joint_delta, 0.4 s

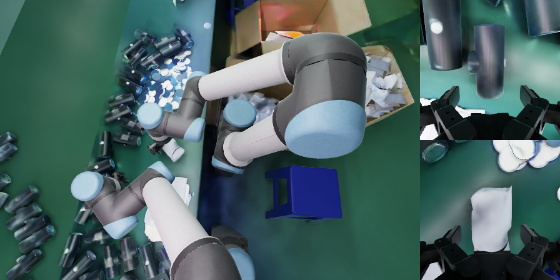R joints -190 -108 151 -133 -90 32, 275 -163 70, 0 0 -100, -68 -74 0, 85. L joints -223 -80 127 -137 -90 -58, 411 47 65, 0 0 -100, 26 -96 0, 85. Camera 84 91 928, 2 -31 -95, -100 -7 0

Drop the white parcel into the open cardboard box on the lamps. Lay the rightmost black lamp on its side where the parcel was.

R500567530405500501500 L500538515446500499500
